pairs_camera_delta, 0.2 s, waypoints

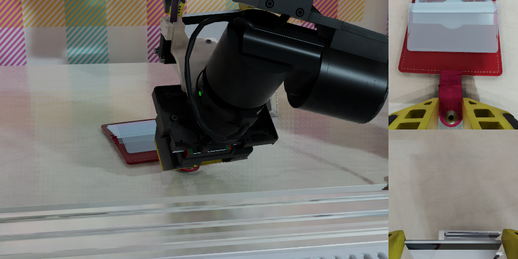R 24 -173 734, -7 46 89, 98 -11 14, 84. L -5 28 524, -29 48 83, 92 -10 38, 19. Camera 197, 0 -95 -30

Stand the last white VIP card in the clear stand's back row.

R: position x=+22 y=-32 z=+19 rotation rx=+10.4 ry=+0.3 rz=+5.7 grip=-5 | L: position x=+1 y=+3 z=-1 rotation rx=-0.9 ry=+0.0 rz=-0.7 grip=-19
